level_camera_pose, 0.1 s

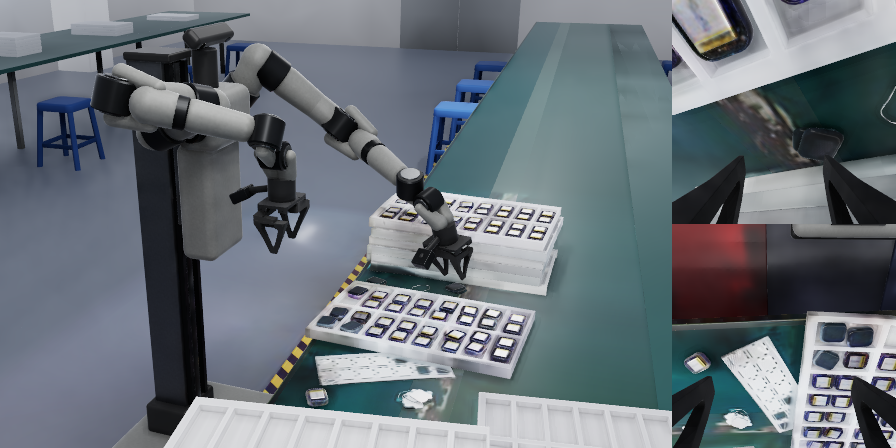R -108 589 1518, 0 100 -1, 35 1 94, 89. L 281 759 1743, 25 96 10, -69 11 72, 49. Camera 828, 0 34 94, 100 0 0
R473647630500600499535501594089 L570690686525596510431511572049

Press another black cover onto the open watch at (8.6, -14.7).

L572690694527595516436505577051
